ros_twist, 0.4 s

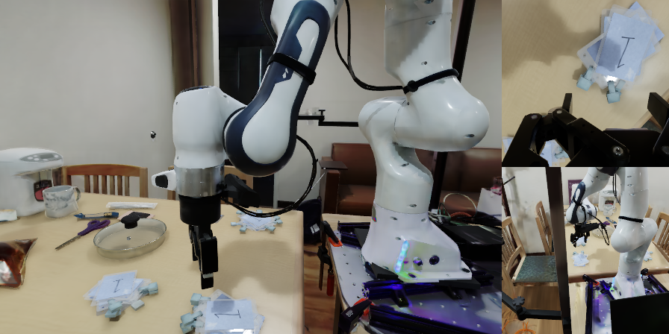R 418 194 101, 1 2 -100, -51 86 1, 88. Camera 257 609 417, 16 -96 -23, -99 -16 1

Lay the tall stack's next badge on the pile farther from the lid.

twist: {linear: {x: -0.006, y: 0.035, z: 0.001}, angular: {x: 0.00, y: -0.01, z: 0.06}}
gripper: {position: 0.088}
